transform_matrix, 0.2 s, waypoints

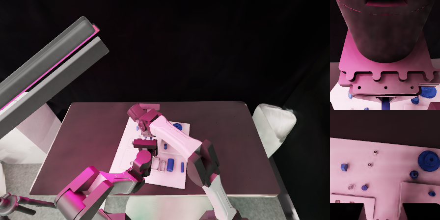R 388 65 128, 56 -5 -83, -9 -100 0, 9. L 362 71 112, 99 -9 -10, -9 -100 -1, 40. Camera -89 2 882, 65 -1 -76, -3 -100 -1
right matrix: 0.824 -0.090 0.559 0.388 -0.074 -0.996 -0.052 0.065 0.561 0.001 -0.828 0.128; gripper: 0.009
left matrix: 0.103 -0.095 0.990 0.362 -0.018 -0.995 -0.094 0.071 0.995 -0.008 -0.104 0.112; gripper: 0.040

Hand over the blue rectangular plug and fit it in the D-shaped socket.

right gripper: 0.000
left matrix: 0.075 -0.095 0.993 0.367 -0.007 -0.995 -0.095 0.068 0.997 0.000 -0.076 0.120
